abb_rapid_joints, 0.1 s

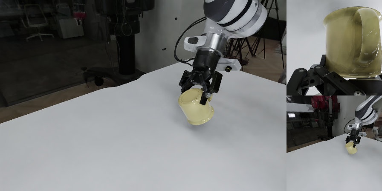R joints -48 49 38 -106 6 125 -95, 561 -8 104, -18 59 -78, -94 13 32, 86. Camera 288 402 421, 67 -52 -52, -62 -78 -2
MoveAbsJ [-47.8,48.6,37.9,-105.6,5.8,125.1,-95.2], vmax, fine, tool0;
g_MoveTo 85.8;

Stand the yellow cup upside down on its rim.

MoveAbsJ [-51.0,59.2,41.6,-94.4,6.8,115.2,-109.7], vmax, fine, tool0;
g_MoveTo 45.4;
